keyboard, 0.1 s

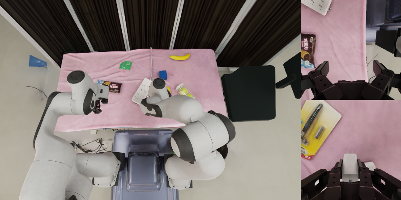R 21 1076 404, -10 99 11, -68 2 -73, 26. L -284 873 294, 1 100 0, 0 0 -100, 85. Camera 1188, 1 94 34, 100 -1 0

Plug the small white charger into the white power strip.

R> a11 w15 i2 q3 j2 x26
